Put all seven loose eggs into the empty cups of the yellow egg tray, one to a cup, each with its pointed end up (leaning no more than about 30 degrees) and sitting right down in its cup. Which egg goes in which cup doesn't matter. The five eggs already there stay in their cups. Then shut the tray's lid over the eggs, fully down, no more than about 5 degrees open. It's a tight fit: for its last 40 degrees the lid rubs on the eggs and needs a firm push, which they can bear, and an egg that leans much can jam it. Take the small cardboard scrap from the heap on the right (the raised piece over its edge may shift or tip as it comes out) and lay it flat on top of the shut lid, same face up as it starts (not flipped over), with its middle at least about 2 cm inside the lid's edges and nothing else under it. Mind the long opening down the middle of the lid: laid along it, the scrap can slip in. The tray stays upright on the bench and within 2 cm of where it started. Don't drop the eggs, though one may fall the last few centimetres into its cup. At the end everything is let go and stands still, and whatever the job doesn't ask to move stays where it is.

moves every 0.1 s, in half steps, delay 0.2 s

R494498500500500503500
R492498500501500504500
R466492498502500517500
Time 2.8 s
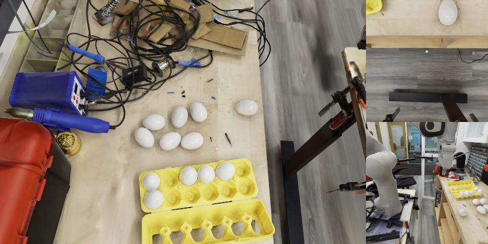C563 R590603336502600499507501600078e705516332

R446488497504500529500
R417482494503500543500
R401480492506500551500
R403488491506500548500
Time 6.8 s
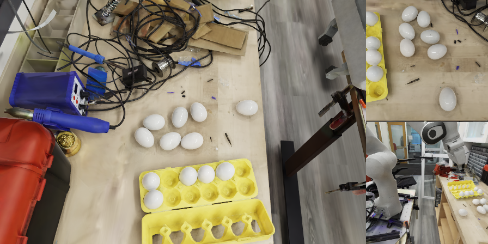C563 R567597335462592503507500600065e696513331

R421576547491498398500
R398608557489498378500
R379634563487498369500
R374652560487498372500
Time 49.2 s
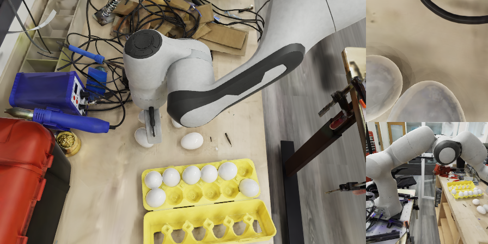C563 R481665339497600501487499599044e594570342

R719426516496472493500
R738460517497470494500
R746484515497470494500
R744494514499470496500
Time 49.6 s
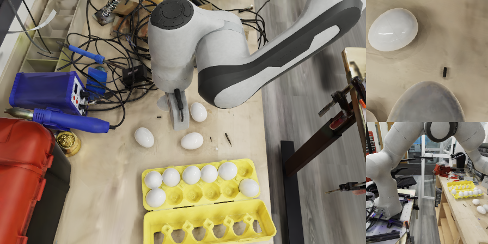C563 R499649341498600501477498597044e607545345

R730508510499470496500
R715518508497472497500
R674542505499476499500
R637564503499482499500
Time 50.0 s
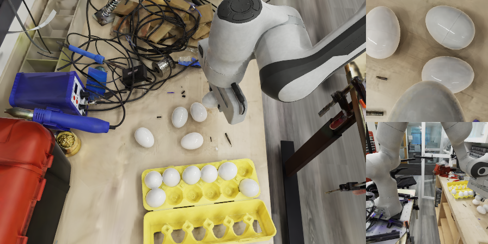C563 R527650344500600501464499593044e621529346

R592584498499488499500
R558596499500490497500
R534582502501490499500
R520568498501492499500
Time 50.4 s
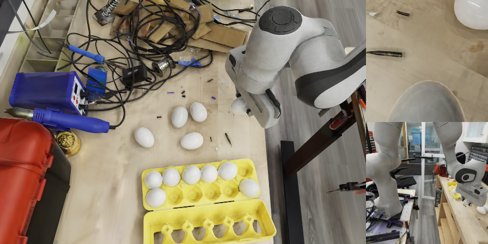C563 R545659345500600499459501591044e626526346

R514548495501494499500
R509532495504494499500
R507520496504494499500
R507516496504496499500
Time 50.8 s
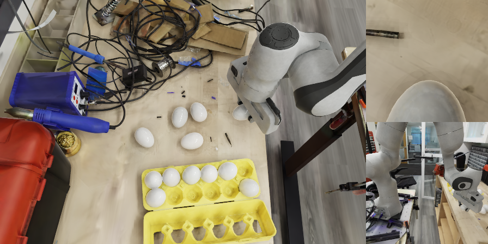C563 R547669345500600498458502591044e621530348

R507516496
R510516496
R510514496
R510510496
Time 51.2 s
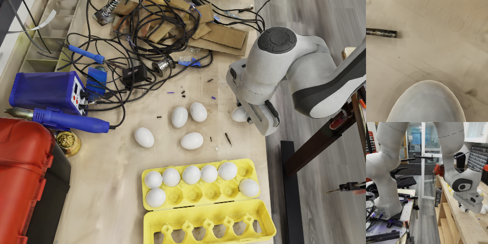C563 R547670345500600499457501590044e619531348

R509508498
R507506496
R507504496
R507504496
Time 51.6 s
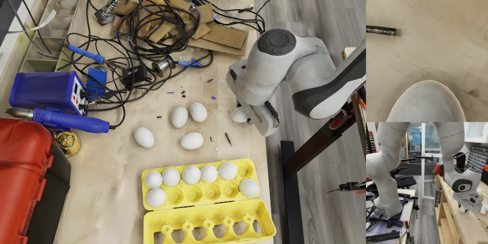C563 R547671345500600499457501590044e619532348

R506502497
R506500500
R504500502
R504498502
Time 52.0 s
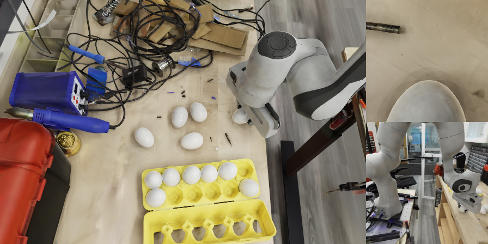C563 R547672345500600500456500590044e618532348

R503498500
R504498499
R504498499
R504498499
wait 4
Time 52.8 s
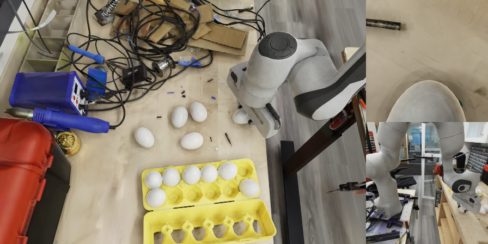C563 R548672345500600500456500590044e618532348

hold
hold
hold
hold
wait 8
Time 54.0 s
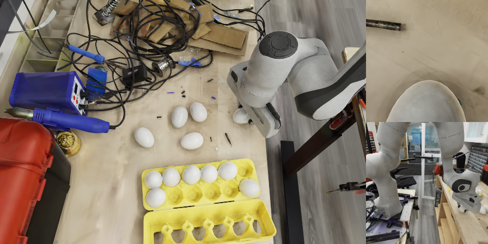C563 R548672345500600500456500590044e619532348

hold
R499500501500500500523
R499500501500500500523
R499500501500500500515
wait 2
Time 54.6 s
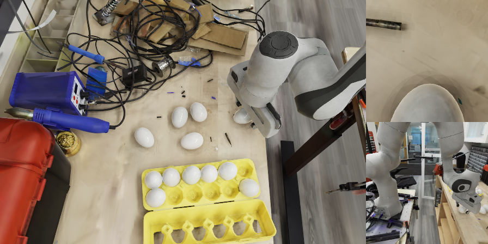C563 R548672345500600500456500590068e619532348

hold
hold
hold
R500502500500500497500
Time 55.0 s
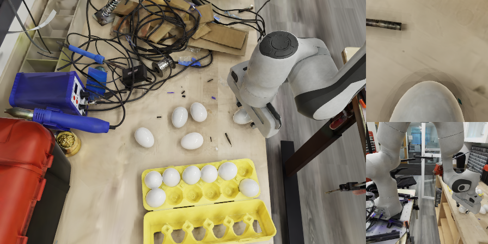C563 R548672345500600500456500590065e619532348

R500502500502500496500
R497502500508500482500
R496502498514500471500
R489502497524498454500
R481504493531498442500
R475510490535498434500
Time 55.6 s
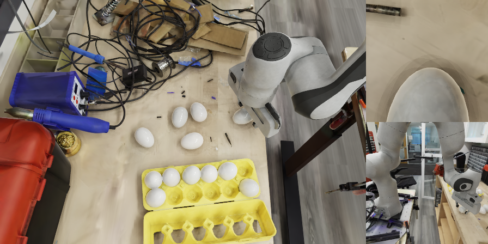C563 R550672345510599504456501590065e618532347

R468522488538498431500
R465534491536498430500
R465544494538498428500
R468548497532500436500
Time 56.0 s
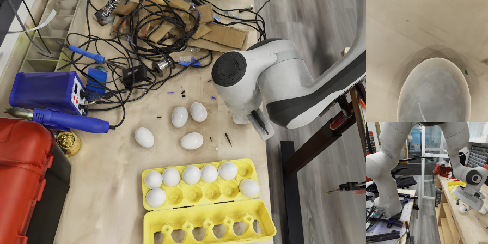C563 R550667344542589520456500590065e613537341

R468546497528500445500
R472542496517498463500
R476534497511498476500
R482524495505498488500
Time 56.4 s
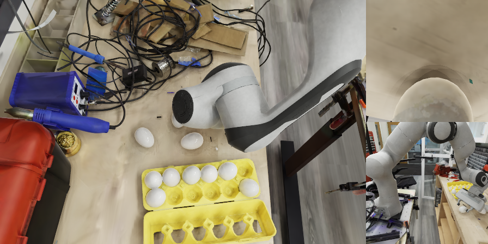C563 R549669344567567533456500590065e601552335

R486514496502498493500
R489508494
R492508494
R493512493
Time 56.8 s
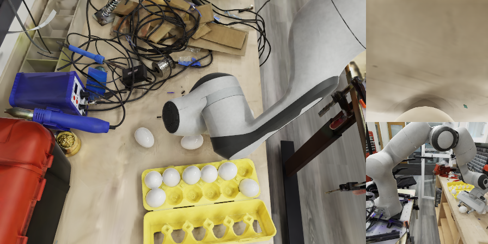C563 R547672345571561535457499590065e598559334

R496514493
R499512496
R500508500
hold
